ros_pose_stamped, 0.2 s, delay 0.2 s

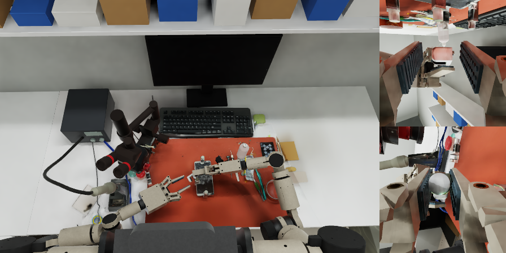R 337 -75 131, -2 93 -36, 20 -35 -92, 16. L 302 -21 113, 48 -84 -25, 87 49 0, 38. Camera 7 -23 1190, 45 -2 -89, -3 -100 1
right_pose: {position: {x: 0.3373, y: -0.0750, z: 0.1312}, orientation: {x: -0.819, y: -0.087, z: -0.048, w: 0.565}}
right_gripper: {position: 0.0162}
left_pose: {position: {x: 0.3021, y: -0.0209, z: 0.1133}, orientation: {x: 0.397, y: 0.683, z: -0.308, w: 0.530}}
left_gripper: {position: 0.0383}

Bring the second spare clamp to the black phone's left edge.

right_pose: {position: {x: 0.3391, y: -0.0776, z: 0.1344}, orientation: {x: -0.819, y: -0.087, z: -0.048, w: 0.566}}
right_gripper: {position: 0.0056}
left_pose: {position: {x: 0.3007, y: -0.0192, z: 0.1142}, orientation: {x: 0.398, y: 0.682, z: -0.308, w: 0.531}}
left_gripper: {position: 0.0387}
